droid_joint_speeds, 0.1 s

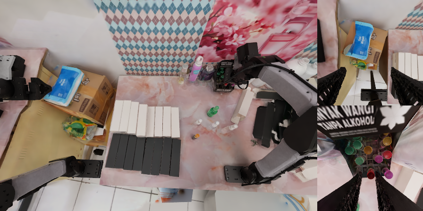R joints 9 114 93 -49 5 16, 457 -346 101, 35 -4 -94, -14 -99 -1, 30. L joints 13 76 99 -84 6 10, 274 445 314, 49 1 -87, 1 -100 0, 94. Camera 67 -3 705, 36 3 -93, 3 -100 -2

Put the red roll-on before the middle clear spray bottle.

[0.00, 0.04, -0.04, 0.09, 0.01, 0.01, 0.68, 0.00, 0.00, 0.00, 0.00, 0.00, 0.00, 0.00]
